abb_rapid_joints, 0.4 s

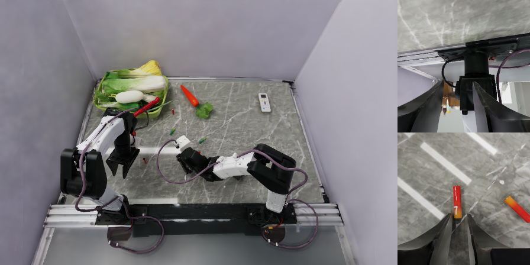R joints 63 105 49 13 17 16, 231 59 20, 59 50 -64, 64 -76 0, 23. L joints -7 88 64 -87 -4 8, 141 307 120, -35 11 -93, -27 -96 -1, 41. Camera -181 20 953, 52 -3 -85, -1 -100 2
T_ROB_R: MoveAbsJ [62.5,105.1,49.1,13.1,17.5,15.8], vmax, fine, tool0;
T_ROB_R: g_MoveTo 23.2;
T_ROB_L: MoveAbsJ [-6.8,88.4,63.7,-86.8,-4.0,7.9], vmax, fine, tool0;
T_ROB_L: g_MoveTo 40.5;

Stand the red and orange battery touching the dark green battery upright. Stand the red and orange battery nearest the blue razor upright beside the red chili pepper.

T_ROB_R: MoveAbsJ [62.8,95.0,50.8,1.4,17.0,15.7], vmax, fine, tool0;
T_ROB_R: g_MoveTo 24.6;
T_ROB_L: MoveAbsJ [-13.5,91.7,69.1,-85.5,0.6,-9.0], vmax, fine, tool0;
T_ROB_L: g_MoveTo 40.4;
